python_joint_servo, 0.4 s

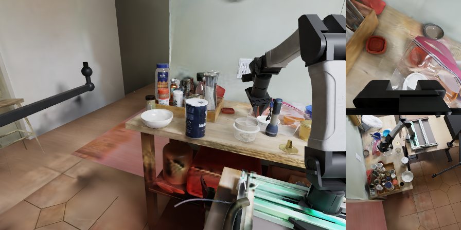R joints -38 112 83 -32 10 -3, 331 -293 47, 29 -43 -86, -63 -76 17, 19. Camera -39 482 363, 73 -57 -38, -62 -79 0
arm.servo_j([-0.655, 1.948, 1.453, -0.562, 0.168, -0.052])
arm.gripper.move(0.019)

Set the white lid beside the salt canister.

arm.servo_j([-0.668, 1.981, 1.422, -0.540, 0.134, -0.079])
arm.gripper.move(0.010)
